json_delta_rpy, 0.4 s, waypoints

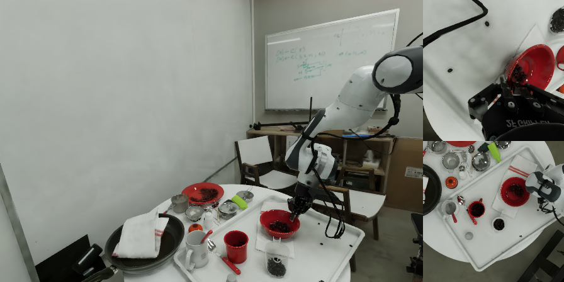R 558 -269 53, 23 30 -93, 57 73 38, 7. Camera 404 571 627, 54 -80 -25, -84 -54 -6

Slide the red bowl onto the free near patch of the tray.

{"arm": {"position": {"x": 0.9, "y": 0.1, "z": 6.9}, "grip": 0.00}}
